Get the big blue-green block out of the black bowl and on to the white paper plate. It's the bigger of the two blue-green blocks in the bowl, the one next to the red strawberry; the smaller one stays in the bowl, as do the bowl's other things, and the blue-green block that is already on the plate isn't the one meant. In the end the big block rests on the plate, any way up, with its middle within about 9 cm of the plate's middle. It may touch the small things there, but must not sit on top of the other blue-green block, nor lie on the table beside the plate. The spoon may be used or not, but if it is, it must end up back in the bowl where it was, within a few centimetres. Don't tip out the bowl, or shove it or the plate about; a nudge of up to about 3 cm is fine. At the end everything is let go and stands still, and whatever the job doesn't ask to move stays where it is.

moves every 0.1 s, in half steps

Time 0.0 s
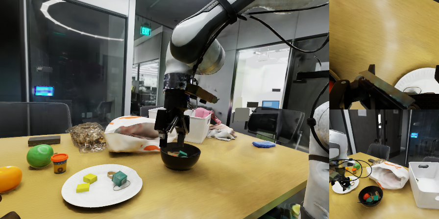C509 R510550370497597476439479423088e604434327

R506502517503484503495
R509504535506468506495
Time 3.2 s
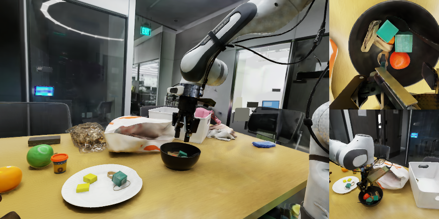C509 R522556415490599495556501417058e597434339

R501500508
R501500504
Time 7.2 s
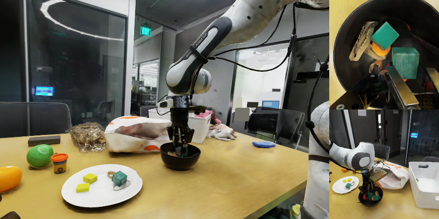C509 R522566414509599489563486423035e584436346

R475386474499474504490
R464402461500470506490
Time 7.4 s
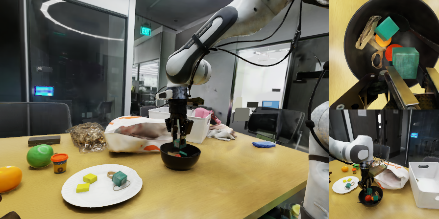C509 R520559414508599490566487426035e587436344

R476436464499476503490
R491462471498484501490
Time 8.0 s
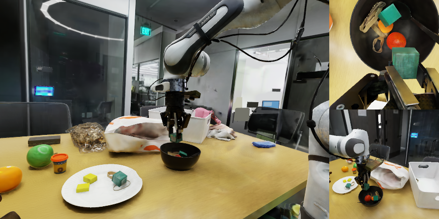C509 R515552410508599491573489433035e590435341

R512490492
R509492495
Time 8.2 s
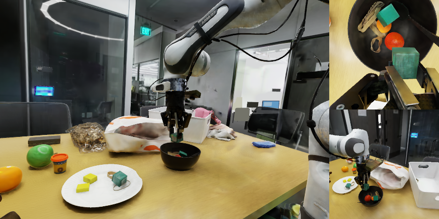C509 R516552410508599491573488433035e590435341

R507494496
R506498498
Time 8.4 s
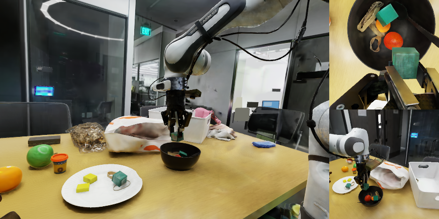C509 R516551409508599491574488434035e591435341

R504502499
R504504499
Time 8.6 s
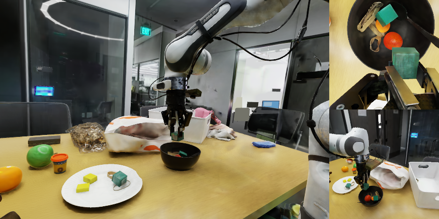C509 R516551409508599491574488434035e591435341

R504504499
R502504499
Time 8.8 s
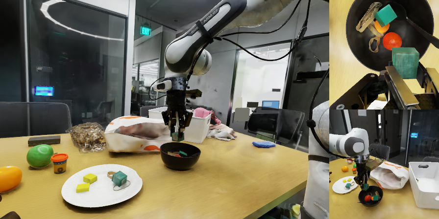C509 R517551409508599490574488434035e591435341

hold
hold
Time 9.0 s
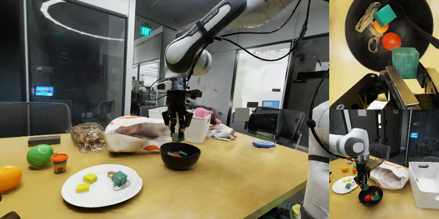C509 R517551409508599490574487433035e591435341

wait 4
R460506486503488503490e484502503
R368520438511456509490e453504503
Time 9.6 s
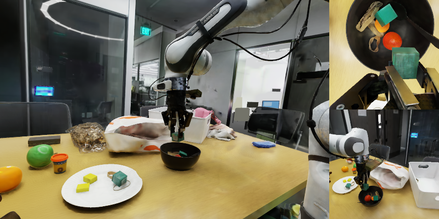C509 R517551409508599491574488434035e591435341

R257540354519418519490e411510499
R282540360515430514490e415510502
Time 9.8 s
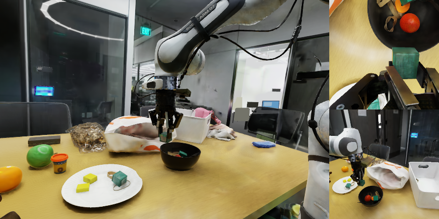C509 R500551400503600498587497451035e588435339

R248560287514412518490e389518496
R331548355506440513490e413516503
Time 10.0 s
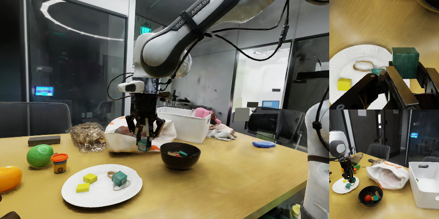C509 R484555384499600502595502470035e582436338

R321548318506430517490e406520495
R353540337503440516490e416520494
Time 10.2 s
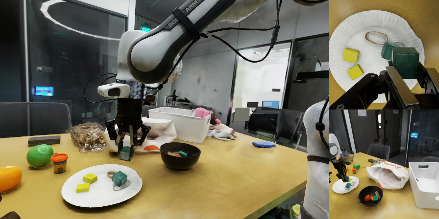C509 R473558371494600503599507487035e577436337

R390528382501458510490e434518496
R433522436499478504490
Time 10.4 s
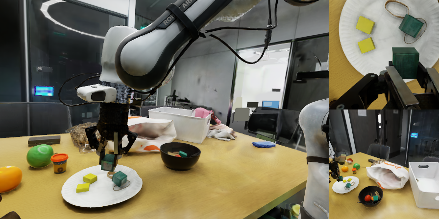C509 R466559359491600503600509499035e574437337

R463514489499492503490
R475508512
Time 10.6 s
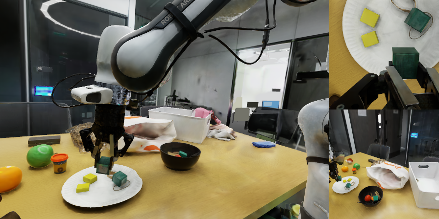C509 R464560358490599503600510501035e573437337

R479508513
R480508504
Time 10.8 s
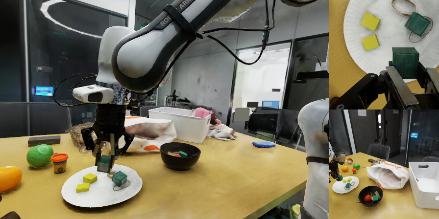C509 R464560360490599503599510501035e573438337

R480510498
R484508495
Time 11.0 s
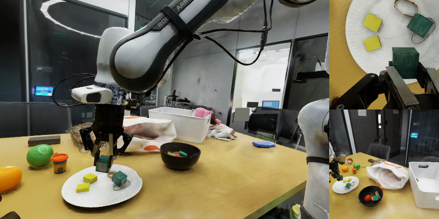C509 R463560360490599503599510501035e571438337

R489506493
R496502493
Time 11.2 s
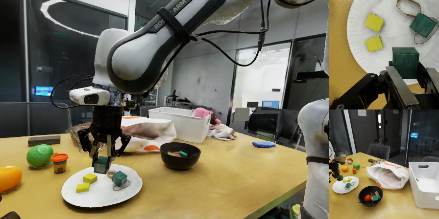C509 R462561360490599503599510501035e570438337

R500500494
R503496495
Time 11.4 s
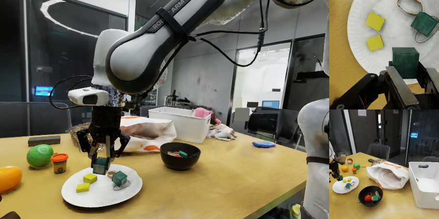C509 R461561360490599503599510501035e570439337

R504496499
R504496499
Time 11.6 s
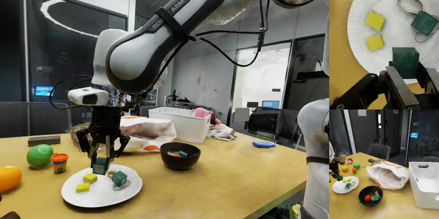C509 R461561359490599502599510501035e570439337

R504496501
R504496501
R504496501
R504496501
R504496501
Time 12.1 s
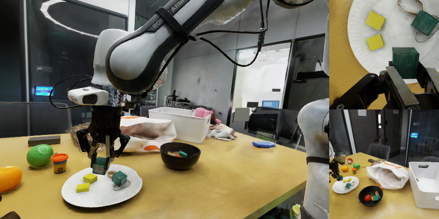C509 R461561359490599502599510501035e570439337

R504498501
R504498501
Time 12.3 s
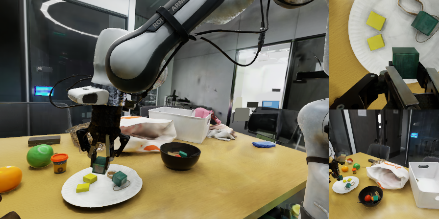C509 R461561360489599502599511501035e570438337

R504500501
R506502500
R506502498
R506502498
R504502499
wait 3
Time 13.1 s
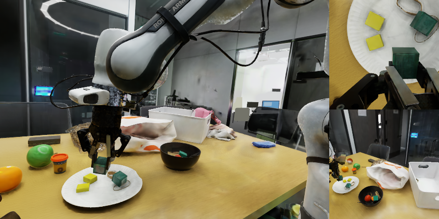C509 R462561360490599502599510501035e570438337

hold
R495518497499500496490
R488538495498500492490
R485558492497500490490
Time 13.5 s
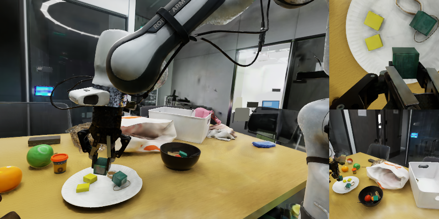C509 R462562359491600502600509501035e569439337

R479576492496500487490
R472576492496500489490
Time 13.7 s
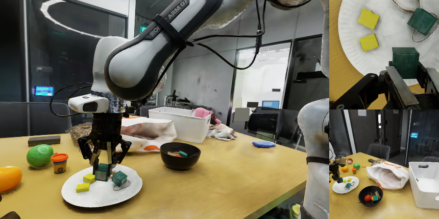C509 R463567359494600501600506501035e567440338

R467570494497500490490
R465552497498500492490
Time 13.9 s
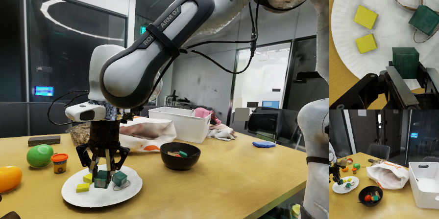C509 R463571358496600500600504501035e563441339

R468538498
R470528499
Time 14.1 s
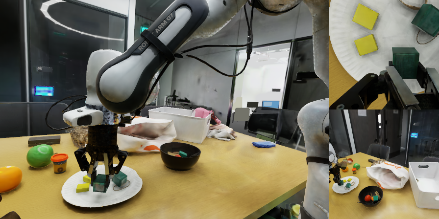C509 R462574358498600500600502501035e561442339

R473524500
R475522500499502498490
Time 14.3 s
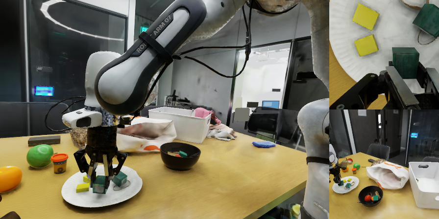C509 R462574358498600500600502501035e560443339

R477524499
R477524499499502498490
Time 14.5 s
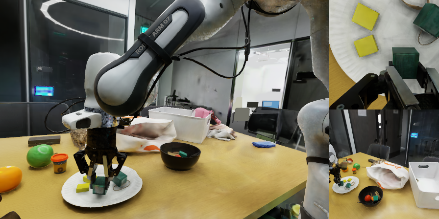C509 R462575358499600500600501501035e559443340

R477526499
R475522500499502498519
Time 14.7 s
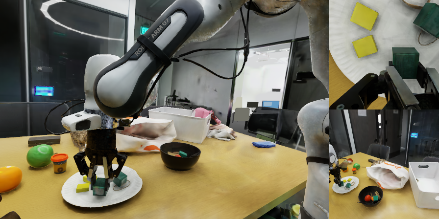C509 R462576358499600500600501501035e559443340

R475518500499502498519
R475514500499502498519
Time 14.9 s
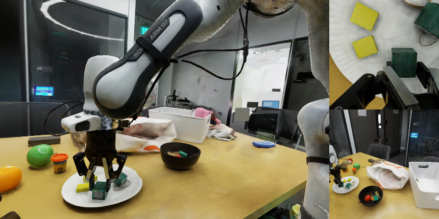C509 R462577358499600500600501501047e558444340

R477512499500502500512
R479502499
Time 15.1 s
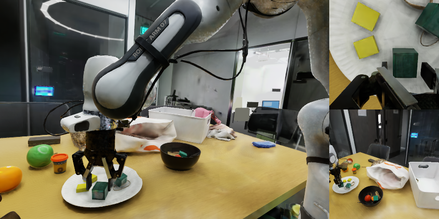C509 R461577358499600500600501501055e558444340

R479494499
R481472500
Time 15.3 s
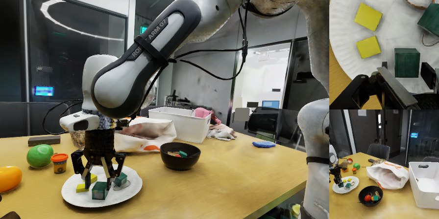C509 R460576359498600500600502501055e558444340

R487452498
R492420496499502496516
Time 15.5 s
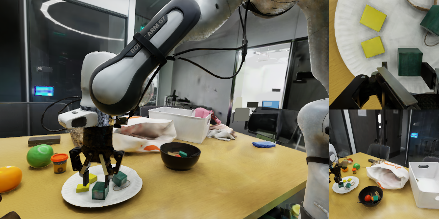C509 R459574359498600500600502501056e558444340

R499394496499502496516
R501376496499500496531
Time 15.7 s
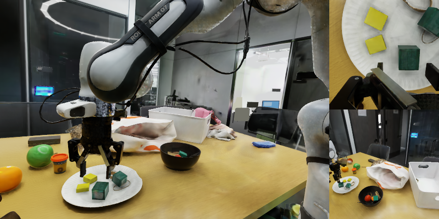C509 R458567359499600500600501501069e561442339

R504372494499500498521
R506408494499500498518
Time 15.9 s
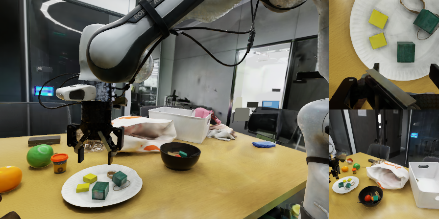C509 R458557359498600500600502500081e565440338

R506446494499500496512
R506482494
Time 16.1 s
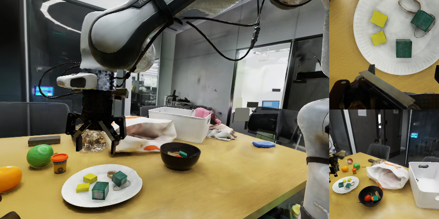C509 R459553359498600500600502500088e568439337

R504500494
R501504496
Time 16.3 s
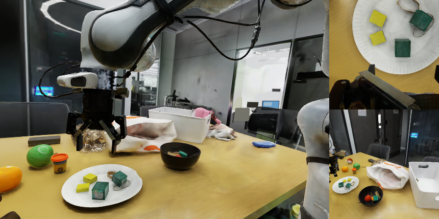C509 R459552359498600500600502500088e568439337

R501504496
R497502497
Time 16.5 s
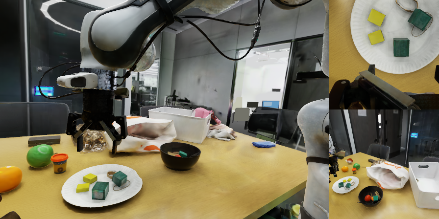C509 R460553358499600500600501500088e568439337

R496502499
R494500502
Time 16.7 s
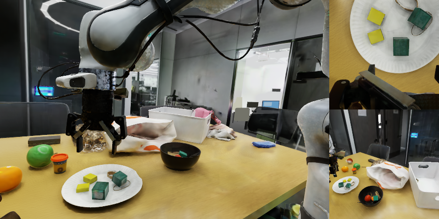C509 R459553358500600499600500501088e568439337

R495500504
hold
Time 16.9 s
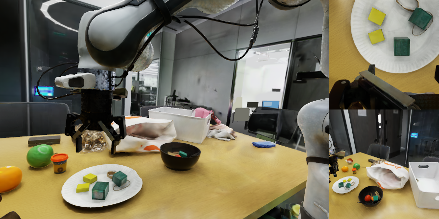C509 R459553358500600499600500501088e567439337

hold
hold
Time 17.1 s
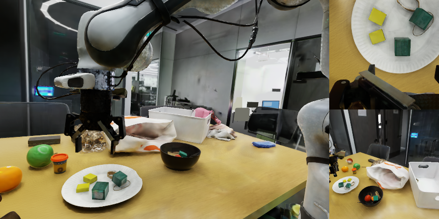C509 R459553358500600499600500501088e567440338

hold
hold
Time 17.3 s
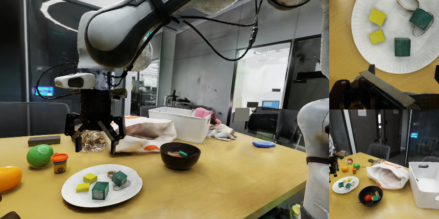C509 R459553358500600499600500500088e567440338

hold
hold
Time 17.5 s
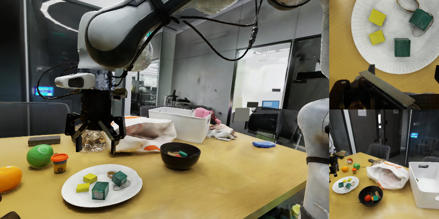C509 R459553358500600499600500500088e567440338

hold
hold
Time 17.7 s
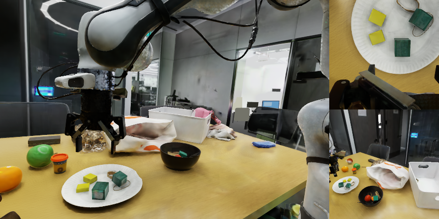C509 R459553358500600499600500500088e567440338

hold
hold
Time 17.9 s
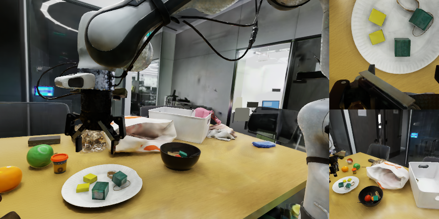C509 R459553358500600499600500500088e567440338

hold
hold
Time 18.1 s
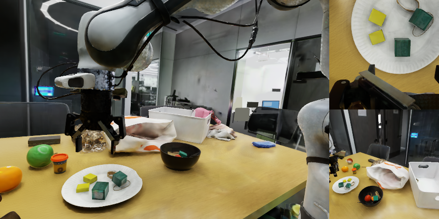C509 R459553358500600499600500500088e567440338

done
